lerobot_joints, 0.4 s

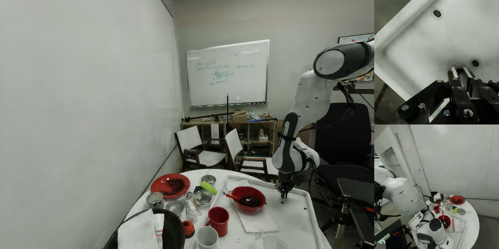R joints -31 51 0 -128 20 179 -15, 387 -272 28, 1 -1 -100, 58 82 0, 8. Camera 394 566 632, 56 -79 -24, -82 -56 -8
{"j1.pos": -31.4, "j2.pos": 50.8, "j3.pos": -0.3, "j4.pos": -128.2, "j5.pos": 19.8, "j6.pos": 178.8, "j7.pos": -15.4, "grip.pos": 10}

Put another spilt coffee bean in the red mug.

{"j1.pos": -21.1, "j2.pos": 41.3, "j3.pos": -1.0, "j4.pos": -137.9, "j5.pos": 23.4, "j6.pos": 178.0, "j7.pos": -10.5, "grip.pos": 0}
